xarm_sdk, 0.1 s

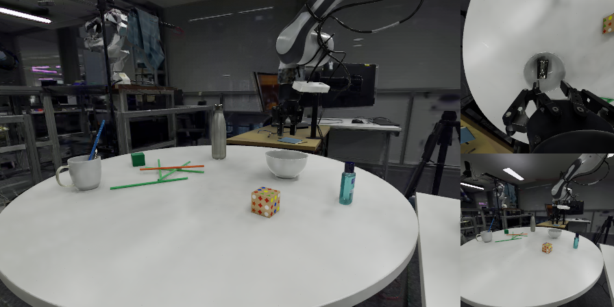R 555 -208 159, 1 2 -100, 36 93 2, 57. Camera 215 610 285, 57 -79 -23, -81 -58 0
arm.set_servo_cartesian([554.5, -208.3, 159.2, 178.8, 0.2, 159.0])
arm.set_gripper_position(553)

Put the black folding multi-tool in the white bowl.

arm.set_servo_cartesian([551.9, -213.0, 164.9, 179.9, -0.3, 158.8])
arm.set_gripper_position(552)
